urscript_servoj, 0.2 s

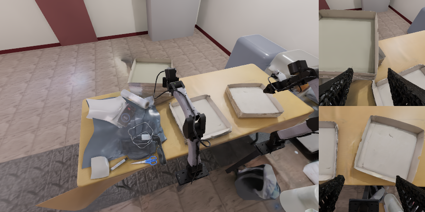R joints -12 78 99 -85 -5 -12, 277 -352 306, 45 0 -89, 1 -100 1, 94. L joints 1 115 119 -37 16 11, 569 271 306, 80 -27 -53, -32 -95 0, 65. Camera -122 567 950, 60 -18 -78, -30 -95 0
servoj([-0.2155, 1.3587, 1.7328, -1.4813, -0.0931, -0.2095]) # right
rq_move(0) # right
servoj([0.0103, 2.0091, 2.0749, -0.6529, 0.2821, 0.1862]) # left
rq_move(80) # left

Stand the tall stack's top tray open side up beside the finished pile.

servoj([0.0018, 2.0833, 2.1861, -0.6572, 0.3108, 0.1740]) # left
rq_move(81) # left
